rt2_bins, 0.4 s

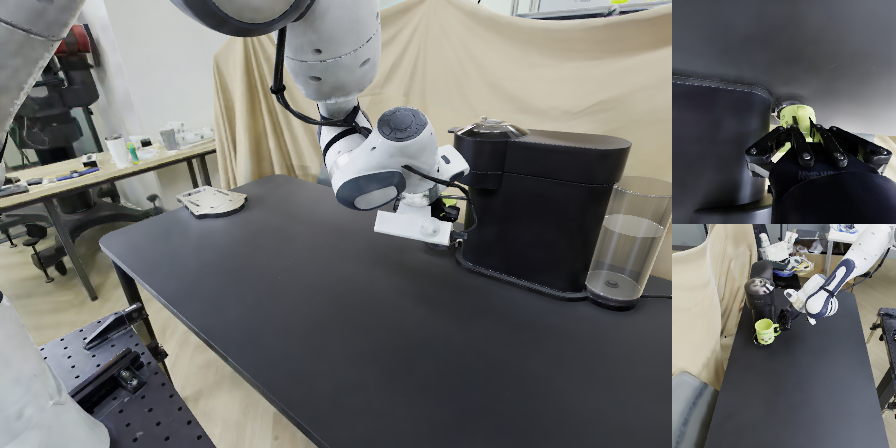R 729 -44 95, 59 19 -78, -29 96 1, 17. Camera 89 -421 472, 61 65 -45, 71 -71 -6

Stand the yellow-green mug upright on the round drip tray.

0 128 128 128 127 128 128 255
